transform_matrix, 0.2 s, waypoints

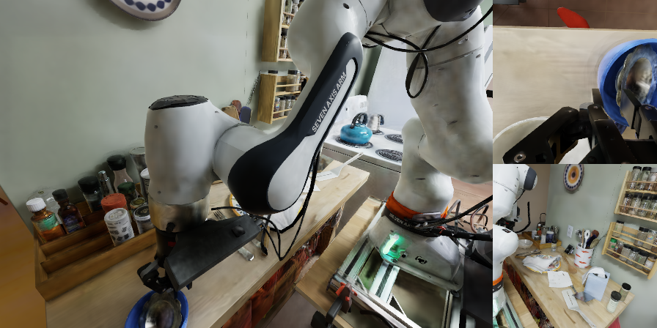R 259 565 85, 0 12 -99, -1 99 12, 26. Camera 21 644 473, 62 -63 -46, -70 -72 4
matrix: -1.000 -0.013 -0.002 0.259 -0.013 0.993 0.115 0.565 0.001 0.115 -0.993 0.085; gripper: 0.026

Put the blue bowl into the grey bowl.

matrix: -1.000 -0.013 -0.004 0.257 -0.013 0.990 0.139 0.566 0.002 0.139 -0.990 0.067
